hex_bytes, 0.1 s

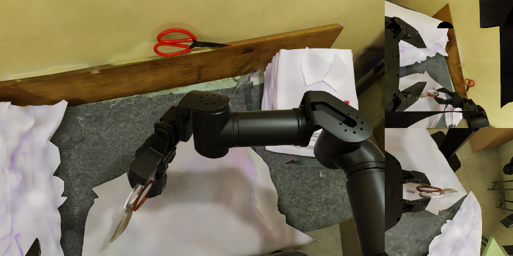R -131 899 129, -31 85 -43, -86 -5 51, 45. L -381 764 20, 19 57 80, 97 0 -23, 108. Camera 1015, 0 95 31, 100 0 0

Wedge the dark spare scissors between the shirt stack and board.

7AC7C67808017A07C4FFF800800800800800800000
